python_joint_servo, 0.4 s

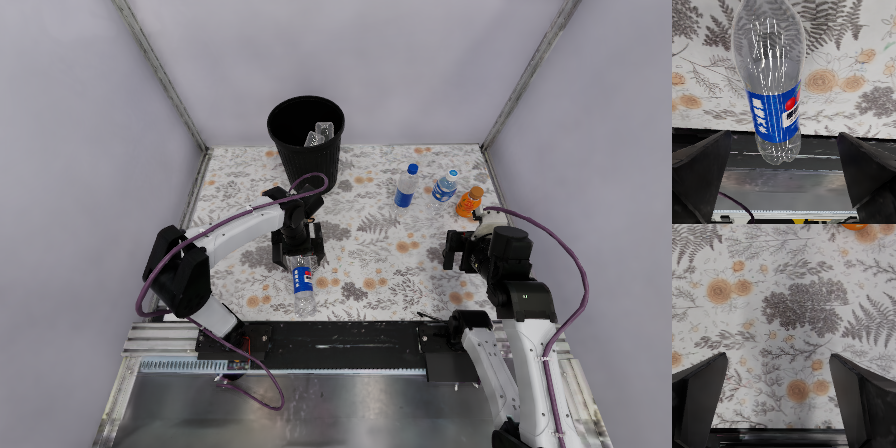R joints -2 28 39 -49 -2 -1, 188 -303 185, 79 1 -61, 1 -100 0, 86. L joints -39 93 69 -64 1 -46, 193 121 105, 2 -3 -100, 13 -99 3, 87. Camera -123 11 855, 51 1 -86, 0 -100 -1
right.servo_j([-0.029, 0.492, 0.678, -0.851, -0.042, -0.015])
right.gripper.move(0.086)
left.servo_j([-0.674, 1.631, 1.208, -1.124, 0.010, -0.804])
left.gripper.move(0.087)

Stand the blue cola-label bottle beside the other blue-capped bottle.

right.gripper.move(0.087)
left.servo_j([-0.675, 1.630, 1.202, -1.142, -0.004, -0.813])
